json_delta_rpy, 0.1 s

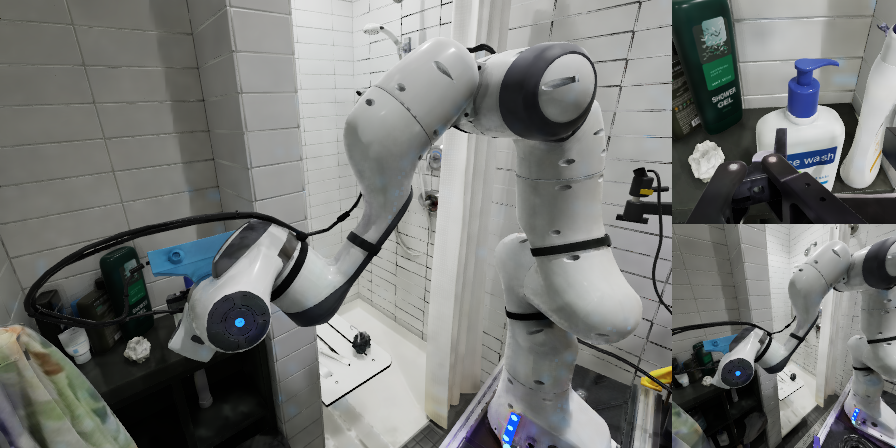R 524 384 304, 91 -24 -33, -25 -97 1, 72. Camera -84 602 639, 67 -66 -34, -71 -70 -4

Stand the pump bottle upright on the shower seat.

{"arm": {"position": {"x": -0.3, "y": -0.3, "z": -0.6}, "grip": 0.82}}
